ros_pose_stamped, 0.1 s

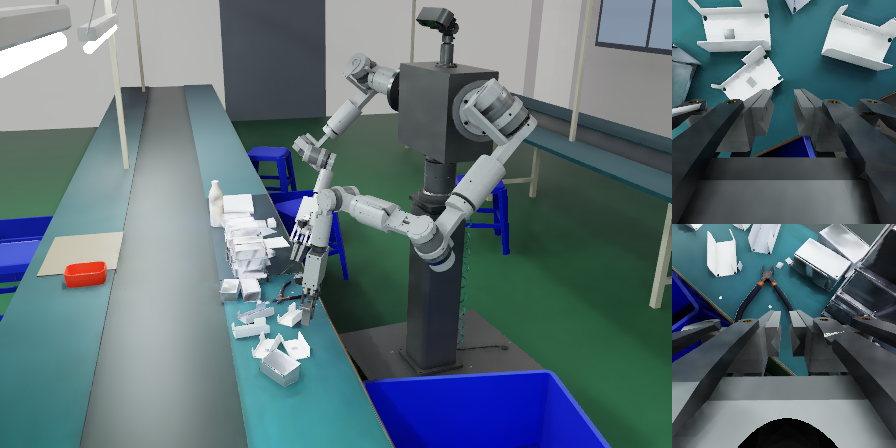R 399 -114 94, 46 34 -82, 58 -81 -1, 9. L 477 254 74, 14 -8 -99, -54 -84 -1, 23. Camera 924 1745 915, -31 -89 -34, -94 33 0
right_pose: {position: {x: 0.3988, y: -0.1144, z: 0.0940}, orientation: {x: -0.909, y: -0.290, z: -0.284, w: 0.094}}
right_gripper: {position: 0.0094}
left_pose: {position: {x: 0.4772, y: 0.2536, z: 0.0741}, orientation: {x: 0.956, y: -0.283, z: 0.078, w: 0.019}}
left_gripper: {position: 0.0229}

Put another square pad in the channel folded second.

right_pose: {position: {x: 0.3990, y: -0.1144, z: 0.0942}, orientation: {x: -0.909, y: -0.289, z: -0.285, w: 0.094}}
right_gripper: {position: 0.0092}
left_pose: {position: {x: 0.4854, y: 0.1977, z: 0.0643}, orientation: {x: 0.936, y: -0.349, z: 0.051, w: 0.019}}
left_gripper: {position: 0.0240}
